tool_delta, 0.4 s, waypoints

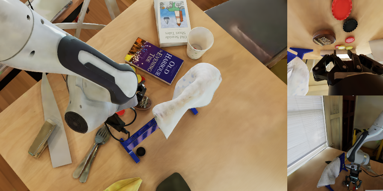R -26 905 299, 41 71 57, -81 0 58, 52. Camera 941, 0 97 26, 100 0 0

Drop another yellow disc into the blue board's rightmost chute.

R501499508501499503499
